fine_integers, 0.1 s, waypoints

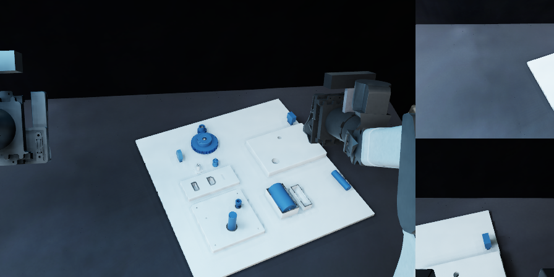R 492 -294 77, 88 17 -44, 13 -98 -12, 31. L 338 243 220, 72 -3 -69, -3 -100 0, 74. Camera -119 3 709, 69 -8 -72, -10 -99 1
49233,-29401,7726,-25225,-722,-15608,3140,33845,24277,22049,28715,-429,12327,7400

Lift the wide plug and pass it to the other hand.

50901,-29869,7048,-24073,-3309,-16782,3270,33828,24299,21983,28742,-435,12299,7400
